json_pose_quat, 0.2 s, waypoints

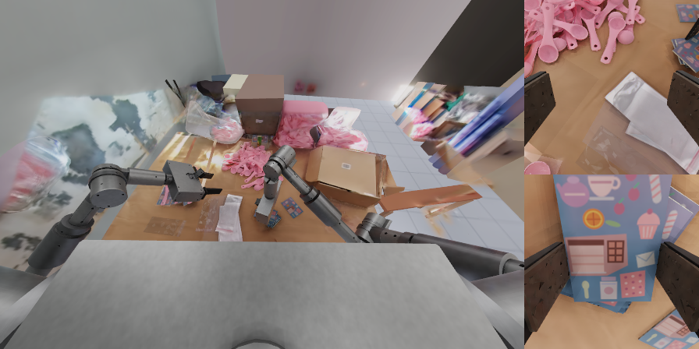R 334 -31 29, 0 -1 -100, 93 -36 0, 60. L 408 190 148, 39 -59 -71, -83 -56 1, 78. Base. Head 0 52. Camera 83 0 637, 61 0 -79, 1 -100 1
{"right": {"position": [0.334, -0.031, 0.029], "rotation": [0.002, 0.824, 0.567, -0.004], "gripper": 0.060}, "left": {"position": [0.408, 0.190, 0.148], "rotation": [0.183, 0.817, -0.432, 0.337], "gripper": 0.078}, "base": [0.000, 0.000, 0.000], "head": [0.000, 0.899]}

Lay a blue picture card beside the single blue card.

{"right": {"position": [0.333, -0.034, 0.034], "rotation": [0.003, 0.825, 0.564, -0.007], "gripper": 0.058}}
